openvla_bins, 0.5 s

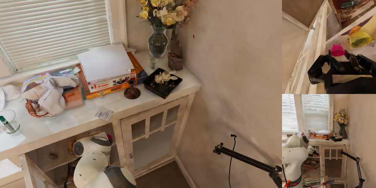R -226 300 1207, 23 11 97, -93 -26 25, 59. Camera 749, 0 -69 -72

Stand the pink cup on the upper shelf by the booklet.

130 129 138 128 129 128 55
